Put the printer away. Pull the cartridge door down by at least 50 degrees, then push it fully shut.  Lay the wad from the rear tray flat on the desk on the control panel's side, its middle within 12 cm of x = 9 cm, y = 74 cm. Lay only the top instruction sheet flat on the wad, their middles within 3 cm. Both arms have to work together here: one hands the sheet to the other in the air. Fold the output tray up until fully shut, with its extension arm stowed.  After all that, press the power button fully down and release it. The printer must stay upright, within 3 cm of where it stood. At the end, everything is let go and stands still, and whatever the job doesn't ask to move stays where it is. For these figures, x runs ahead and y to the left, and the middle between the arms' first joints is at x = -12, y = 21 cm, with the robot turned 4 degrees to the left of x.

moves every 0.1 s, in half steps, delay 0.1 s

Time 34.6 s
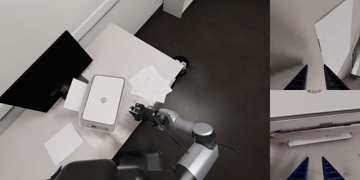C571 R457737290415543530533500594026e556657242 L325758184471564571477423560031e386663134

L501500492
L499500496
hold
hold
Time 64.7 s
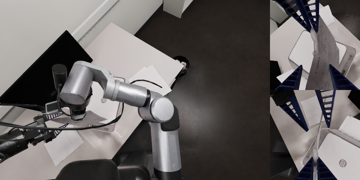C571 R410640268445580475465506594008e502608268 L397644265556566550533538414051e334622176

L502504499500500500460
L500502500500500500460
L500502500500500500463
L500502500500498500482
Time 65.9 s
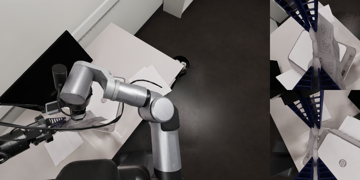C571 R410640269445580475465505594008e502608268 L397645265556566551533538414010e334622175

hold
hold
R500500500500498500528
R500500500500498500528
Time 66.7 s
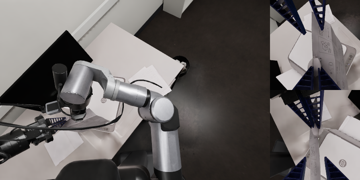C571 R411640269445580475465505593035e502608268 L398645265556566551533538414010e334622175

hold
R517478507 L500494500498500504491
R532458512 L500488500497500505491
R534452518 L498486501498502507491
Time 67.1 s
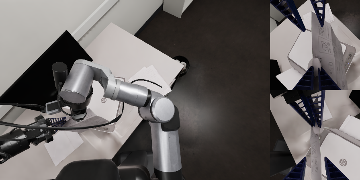C571 R413638269446580474464506593035e502608268 L398645265555567550532538413010e334621176

R519472510 L498490501
R515476508 L501492502500500503491
R519474507 L501492502498500504491
R519474510e518472493 L500492500
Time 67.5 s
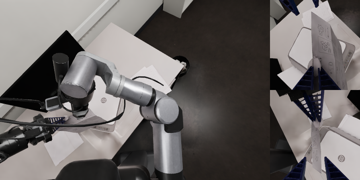C571 R417632271446580474464506593035e505604267 L397643265552570549530538413010e334618178

R515480508e515474493 L500492500
R513486512 L500494500498500501491
R511490506 L500494500
R510490505 L501494502
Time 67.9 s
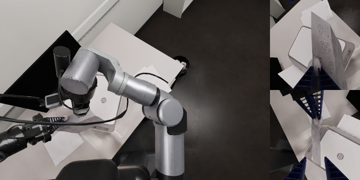C571 R420628272445580474464506593035e507600266 L397642265551571548530538412010e334616179

R507490505 L501494502501500502491
R507488505 L500496500
R508488503e509482495 L500496500500500503491
R508490503e510482494
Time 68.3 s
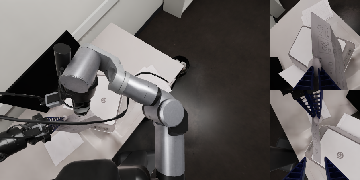C571 R421626272445580474464506593035e507599266 L397642265550572548529538412010e334615180

R505496506
R501498504
R501498504
hold
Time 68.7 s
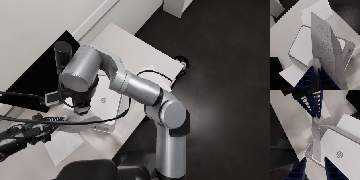C571 R422625273445580474464506593035e508597265 L398641265550572548529538412010e334615180

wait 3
L489500502497492497491e500502494
L453502507492476491491e503508479
L406506507485454486491e506514458
L365510500480434483491e510514441
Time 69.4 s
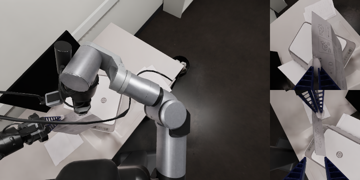C571 R422625273445580475465505593035e508597265 L391641266547572551542533415010e334616177

L340512483480424483491e516508430
L331512464478422484491e524500427
L344508448481426487491e526490432
L375504447485440492491e527486445
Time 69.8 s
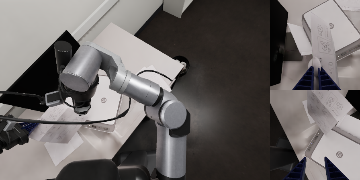C571 R422625273445580475465505593035e508597265 L358644261525576560583514447010e338617164

L423500460492462497491e517488467
L470500484497486500491e508494488
L495502497
hold
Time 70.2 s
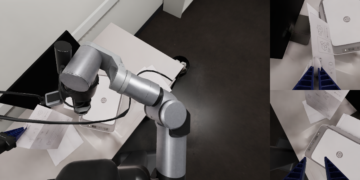C571 R422625273445580475465505593035e508597265 L344644255513579560594510467009e341616157

hold
hold
hold
hold
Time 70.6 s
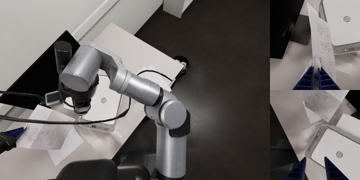C571 R422625273445580475465505593035e508597265 L344644255513579560594510467009e341616157

hold
L496510498499496498491e502502496
L485536492498486491491e510510478
L473570478500472484491e525520455
L467600462500460479491e540530433
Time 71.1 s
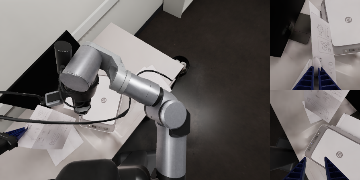C571 R422625273445580475465505593035e508597265 L342649254512578561596506474009e343617154

L474618448501454473491e554532424
L486622441502452469491e567530421
L502616438505450469491e578526422
L516600439508450469491e586522428
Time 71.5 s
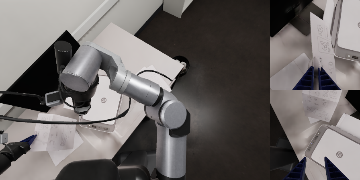C571 R422625273445580475465505593035e508597265 L336672244505575567599487508009e355623139

L528578447512456471491e590516438
L528556460514462477491e582512451
L525536471511470482491e566508466
L518520484508482488491e540504482
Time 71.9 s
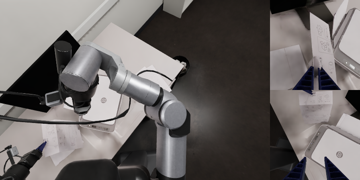C571 R422625273445580475465505593035e508597265 L340686234496568573588467535009e371626127

L508508493503494495491e516500494
L503502497
hold
hold
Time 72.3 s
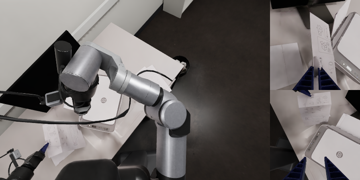C571 R422625273445580475465505593035e508597265 L342688233495566575584463539009e375627125

hold
hold
hold
L494502500e500502500
L477508498501496502491e498508501
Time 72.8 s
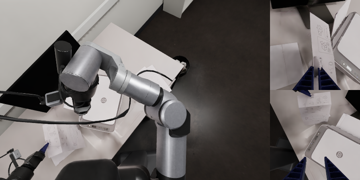C571 R422625273445580475465505593035e508597265 L342688233495566575584463539009e375627125

L452514497504494505491e495518504
L432526492507492505491e491528505
L416536485507488505491e487534509
L404550477504486505491e485540513
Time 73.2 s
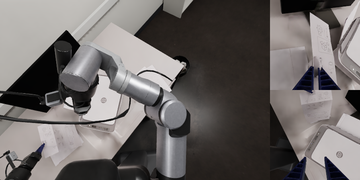C571 R422625273445580475465505593035e508597265 L330691231489564576584465542009e373631126

L397564470502484506491e482544516
L396578463499484508491e482548519
L401592453497484508491e480550523
L407600448494484508491e480550525
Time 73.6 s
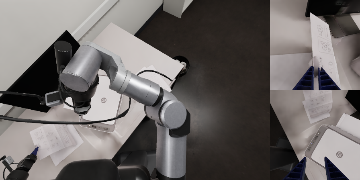C571 R422625273445580475465505593035e508597265 L309705224477562575581470550009e370640129

L416610440490486506491e480548528
L431612438487488506491e481546530
L444612435484488506491e484544530
L456606437484492506491e486540530
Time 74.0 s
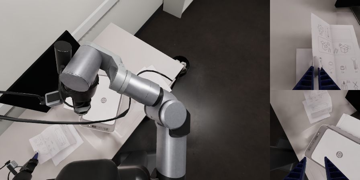C571 R422625273445580475465505593035e508597265 L293727211466566567578480560009e366649135

L466596439483494504491e486534530
L474582446483494504491e488528526
L483566456485498505491e491522521
L491550468489500502491e493518517
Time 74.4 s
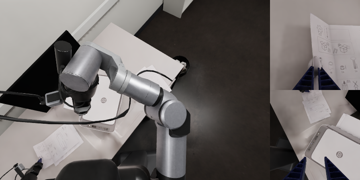C571 R422625273445580475465505593035e508597265 L286746199461572557576490565009e364656140

L494528481493498501491e496510511
L499510496e498504504
L501504502
L500504503
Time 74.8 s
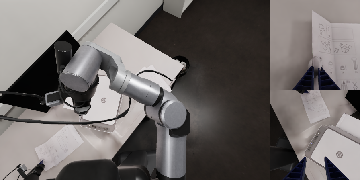C571 R422625273445580475465505593035e508597265 L285750195459574553575494566009e363658142

L501502504
L503502503
hold
hold
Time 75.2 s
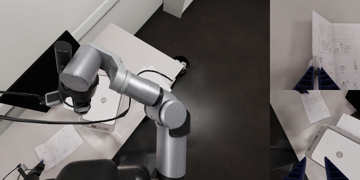C571 R422625273445580475465505593035e508597265 L285751196460574553575494566009e364658142

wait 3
L515504514507502496491
L528506526516504491491
L533506532519502489491
L530504532519500491491
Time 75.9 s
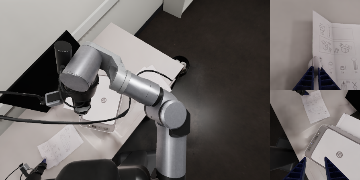C571 R422625273445580475465505593035e508597265 L289752199464572559577487563009e365661143

L517502520512500495533e520530511
L502500506505498496533e512518508
L493494504503498500524
L498498501501500502506
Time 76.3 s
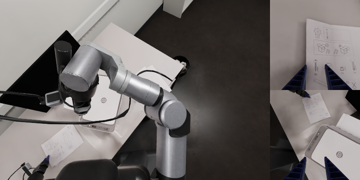C571 R422625273445580475465505593035e508597265 L292753202467569564576480561038e368666145

hold
hold
hold
L512470474489500512500
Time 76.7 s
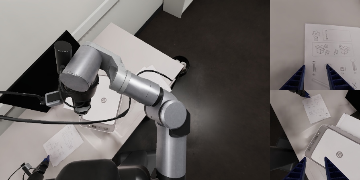C571 R422625273445580475465505593035e508597265 L292752202467569564576480561041e369665144

L526444448480500523500
L525462462486502515500
L515492493495504504500
L504502502
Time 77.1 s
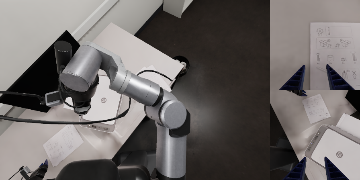C571 R422625273445580475465505593035e508597265 L295745196459571558577493563041e374657135

hold
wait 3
L502496514502502499500e496498501
L511488559504512499500e479498510
L528478618507526496500e459496523
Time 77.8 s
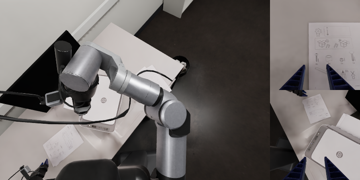C571 R422625273445580475465505593035e508597265 L296745198461571559579493561041e372657136

L551464672512536492500e439494537
L581452700512546490500e426488549
L614444708509554489500e418480561
L643436699505558490500e414470572
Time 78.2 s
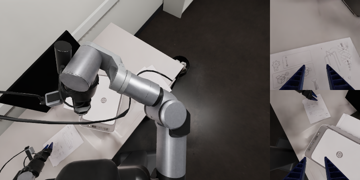C571 R422625273445580475465505593035e508597265 L308737233483568571592484537041e360654144

L669434671501562492500e416460580
L685438634495562491500e421450586
L685446589489558494500e433442590
L674454548486556499500e442432589
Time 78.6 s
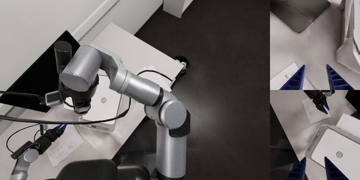C571 R422625273445580475465505593035e508597265 L343724266519569570597478496041e343645160

L655466508481550503500e455426586
L628474479478544506500e469424577
L598482460478536508500e479426568
L569488454479528510500e489432557
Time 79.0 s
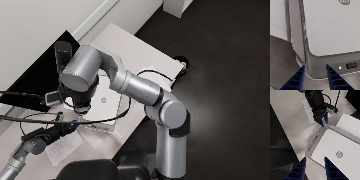C571 R422625273445580475465505593035e508597265 L373717267537579549592477467041e334630177

L547492454482522510500e495444544
L530494464487514509500e501458531
L516496478492508507500e500476518
L506498492e501490507
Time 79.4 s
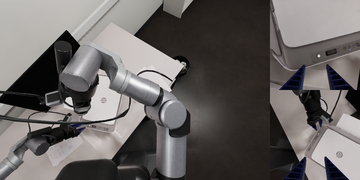C571 R422625273445580475465505593035e508597265 L381716258537586535588479458041e333619185

hold
hold
hold
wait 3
L510518505500500500479
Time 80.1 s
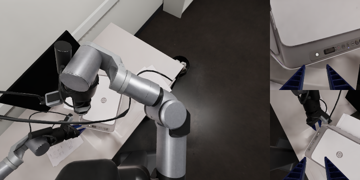C571 R422625273445580475465505593035e508597265 L382716258537587534588479457041e333619186

L518534508500500500479
L518530508500500497489
L513522509502500499478
L511522506500500500479
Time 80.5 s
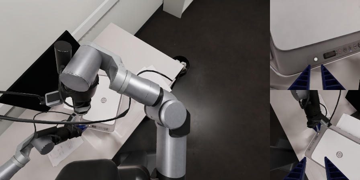C571 R422625273445580475465505593035e508597265 L385721259537586534588479457014e333628186

L511520504499500498492
L507516505
L507514505
L505512503
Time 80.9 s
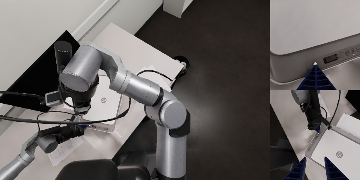C571 R422625273445580475465505593035e508597265 L387725260538586534588479456000e333634186

L504508502
L500506500
L500506500
L500508500
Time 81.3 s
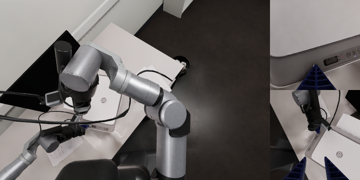C571 R422625273445580475465505593035e508597265 L387726261538586534588479457000e334636187

L500508500
L499508498
L499508498
L497508497
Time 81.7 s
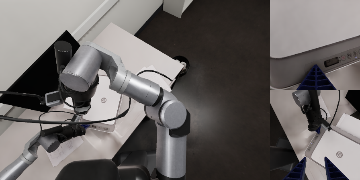C571 R422625273445580475465505593035e508597265 L387727261538586534587479456000e334637187

L498508494
L498508494
L498508494
L496508493
L496508493
L496508493
L496508493
L496508493
L496508493
L496508493
L496508493
L496508493
L499500496
L500494497
L499496496491500511500
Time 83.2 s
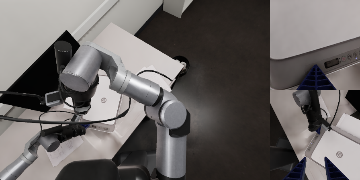C571 R422625273445580475465505593035e508597265 L388726261538586534588479457000e334637188

L499498496483500520500
L503496497481502521500
L504496499481502521500
L504500502489502512500
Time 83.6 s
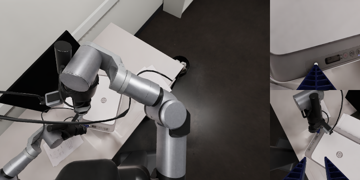C571 R422625273445580475465505593035e508597265 L386726260525594523590486459000e335640194

L505502503
L499506498
L500506500
L500506500
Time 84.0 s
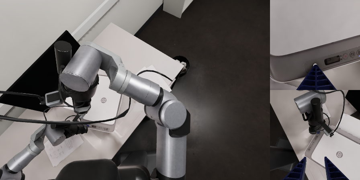C571 R422625273445580475465505593035e508597265 L387726260522596520590488459000e336642198

L500506500
L502508499
L502508499
L500508497
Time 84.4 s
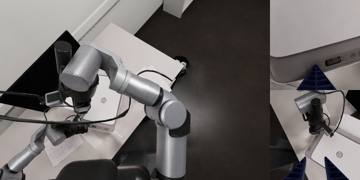C571 R422625273445580475465505593035e508597265 L387727261522595520590488459000e336643198

L499508496
L499508496
L499508496
L498508494
L499508493
L499508493
L499508493
L499508493
L499508493
L499508493
L499508493
L499508493
L498508491
L498508489
L498508489
L498508486
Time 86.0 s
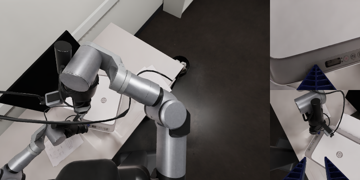C571 R422625273445580475465505593035e508597265 L387727261522595521590488458000e336643198

L498508486
L498508486
L498508489
L498508489
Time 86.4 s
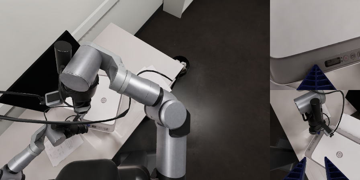C571 R422625273445580475465505593035e508597265 L387727261522595522590488458000e336642197

L497508487
L498508489
L498508489
L498508489
L498508489
L498508489
L498508489
L498508489
L498508489
L499500493
L500492497
L492454494497498500536
L481418487500498500536
L485444495503500500526
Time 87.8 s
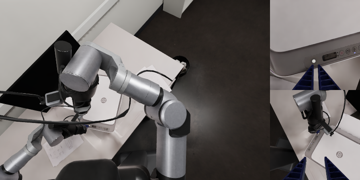C571 R422625273445580475465505593035e508597265 L386721259522596519591487460019e335639197

L496486498500502500507
hold
hold
hold
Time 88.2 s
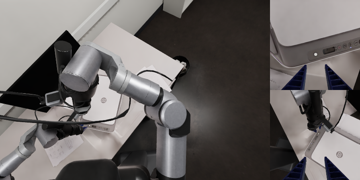C571 R422625273445580475465505593035e508597265 L385716259522596520590488459035e333633196

hold
hold
hold
hold
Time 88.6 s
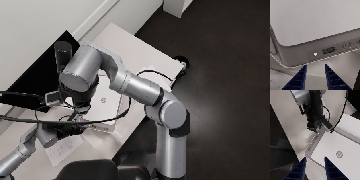C571 R422625273445580475465505593035e508597265 L385716259522596520590488459035e333633196

hold
hold
hold
hold
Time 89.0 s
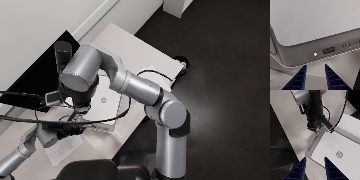C571 R422625273445580475465505593035e508597265 L385716259522596519590488459035e333633196

hold
hold
hold
hold
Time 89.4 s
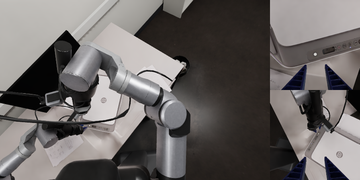C571 R422625273445580475465505593035e508597265 L385716259522596519590488459035e333633196

done
